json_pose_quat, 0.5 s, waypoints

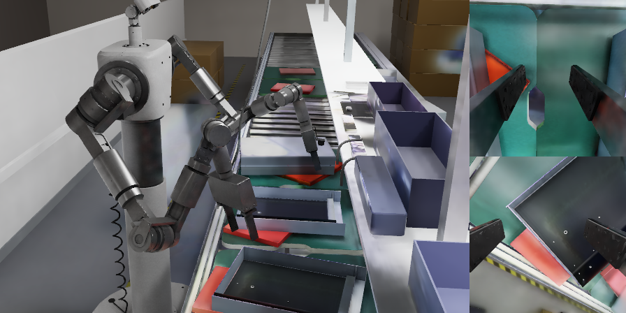R 403 -423 152, 27 1 -96, 62 -77 16, 94. L 639 233 114, 31 2 -95, 3 -100 -1, 49. Camera 518 -1776 872, -10 93 -34, 99 10 0
{"right": {"position": [0.403, -0.423, 0.152], "rotation": [0.040, 0.931, 0.337, 0.133], "gripper": 0.094}, "left": {"position": [0.639, 0.233, 0.114], "rotation": [0.007, -0.987, -0.012, -0.158], "gripper": 0.049}}

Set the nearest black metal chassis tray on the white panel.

{"left": {"position": [0.644, 0.096, 0.089], "rotation": [0.003, -0.976, 0.004, -0.216], "gripper": 0.050}}
